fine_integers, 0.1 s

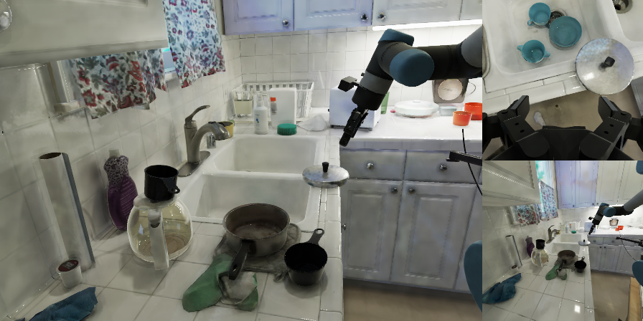R 539 -326 186, 35 10 -93, 19 -98 -3, 85. Camera 170 549 492, 62 -69 -36, -76 -65 -6
53879,-32622,18591,-30079,-2738,-5661,8494

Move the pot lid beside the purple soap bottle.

59114,-38909,15339,-29585,-4882,-6416,8494
